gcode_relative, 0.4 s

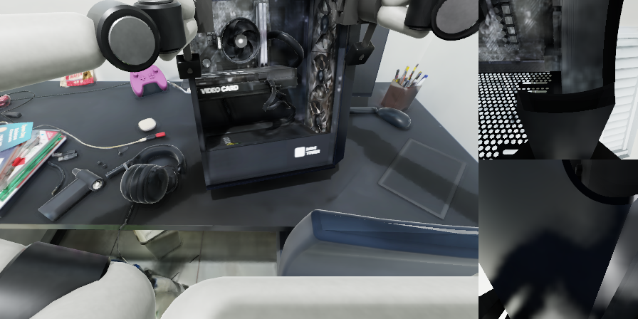R 658 -161 412, 97 22 -14, -22 98 0, 51. L 587 176 421, 97 22 -9, -22 97 1, 11. Base. Camera 65 62 535, 70 0 -72, 0 -100 0

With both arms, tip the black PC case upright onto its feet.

T1 G91 G1 X-10.3 Y-4.4 Z-12.0 A-0.3 B-0.9 C-1.6 S7.5
T2 G91 G1 X-4.8 Y-0.3 Z16.6 A0.4 B-0.7 C-0.7 S0.0
